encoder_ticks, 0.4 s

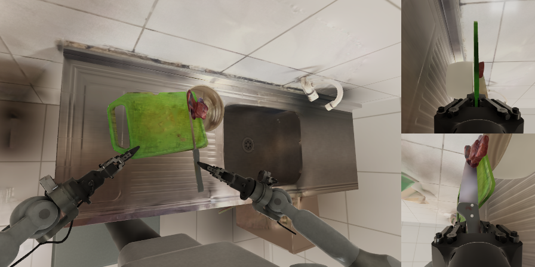R joints -3 -15 -82 127 120 -12 -35, 273 -141 263, 44 86 -27, 5 -32 -94, 29. L joints 76 -24 11 -117 -120 1 30, 320 58 240, 62 -79 0, 0 0 100, 7. Camera 286 223 903, 12 -49 -86, 0 -87 50
2019,1879,1116,3498,3408,1913,1653,29,2918,1778,2176,712,682,2059,2390,7

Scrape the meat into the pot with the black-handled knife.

2028,1807,1160,3485,3407,1847,1645,0,2918,1778,2175,712,682,2059,2390,0
